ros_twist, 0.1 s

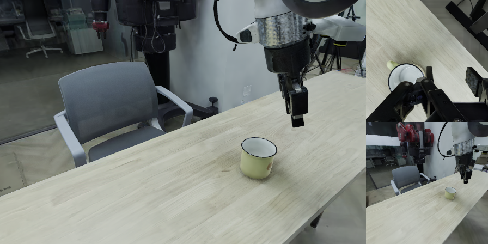R 487 -58 236, -19 -26 -95, -70 71 -6, 46. Camera 287 392 473, 69 -52 -50, -61 -79 -1

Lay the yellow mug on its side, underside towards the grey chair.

twist: {linear: {x: 0.055, y: 0.036, z: -0.116}, angular: {x: -0.33, y: 0.13, z: 0.40}}
gripper: {position: 0.046}
